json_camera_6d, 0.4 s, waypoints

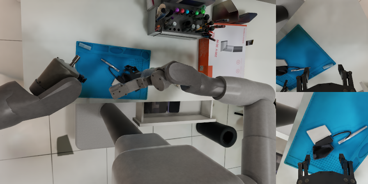R -33 -55 727, -46 -4 89, -40 -88 -25, 72. L -223 -74 593, -24 -20 95, -74 -60 -31, 72. Camera 892, 31 12 -94
{"right": {"position": [-0.033, -0.055, 0.727], "rotation": [-0.796, 0.465, -0.388, -0.396, -0.884, -0.248], "gripper": 0.072}, "left": {"position": [-0.223, -0.074, 0.593], "rotation": [-0.631, 0.776, 0.002, -0.737, -0.599, -0.312], "gripper": 0.072}}

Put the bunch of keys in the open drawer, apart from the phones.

{"right": {"position": [-0.045, -0.057, 0.757], "rotation": [-0.799, 0.467, -0.380, -0.399, -0.883, -0.247], "gripper": 0.068}, "left": {"position": [-0.223, -0.074, 0.594], "rotation": [-0.631, 0.776, 0.003, -0.738, -0.599, -0.311], "gripper": 0.072}}
